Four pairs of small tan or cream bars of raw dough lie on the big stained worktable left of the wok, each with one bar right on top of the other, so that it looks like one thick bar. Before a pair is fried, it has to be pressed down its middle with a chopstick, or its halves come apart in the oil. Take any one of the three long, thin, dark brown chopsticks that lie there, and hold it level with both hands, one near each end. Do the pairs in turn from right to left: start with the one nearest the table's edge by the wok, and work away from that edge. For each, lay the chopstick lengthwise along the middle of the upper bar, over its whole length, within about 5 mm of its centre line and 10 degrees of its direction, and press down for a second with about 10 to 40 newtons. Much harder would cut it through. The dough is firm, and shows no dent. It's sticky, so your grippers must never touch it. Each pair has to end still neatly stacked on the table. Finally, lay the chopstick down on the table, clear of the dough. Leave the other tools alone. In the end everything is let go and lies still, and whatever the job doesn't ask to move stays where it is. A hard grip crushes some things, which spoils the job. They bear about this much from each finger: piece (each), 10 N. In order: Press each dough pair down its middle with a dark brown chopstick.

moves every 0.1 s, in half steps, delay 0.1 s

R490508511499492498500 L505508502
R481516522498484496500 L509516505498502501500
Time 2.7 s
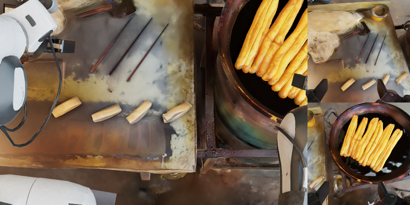C571 R590698329508588548598502479089e544654185 L439699357510588546598498482090e425653207

R465532543497472493500 L518530509495504503500
R453542561498462490500 L525540517495506503500
R460538556497466493500 L526536519495506503500
R457542560497464493494 L530540521495508503494
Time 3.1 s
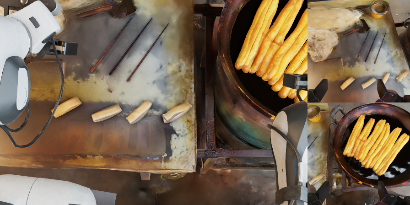C571 R585702334505588548600499491089e548652187 L440703357510589544598498481090e425652208

R459544563496462491494 L532542522495508504494
R467534553497468493494 L529534520497506503494
R462540557497464493500 L531538519495508504500
R460542561496460491500 L531540519495508503500
